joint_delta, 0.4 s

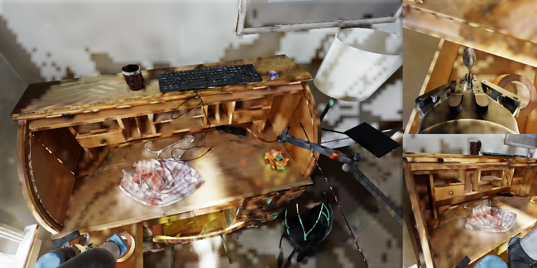R joints -144 -43 109 -175 -96 18, 461 466 78, 33 10 -94, 30 -95 0, 7. Camera 177 -14 1054, 66 -14 -74, -22 -98 -1

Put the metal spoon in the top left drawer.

R510552515376474511493
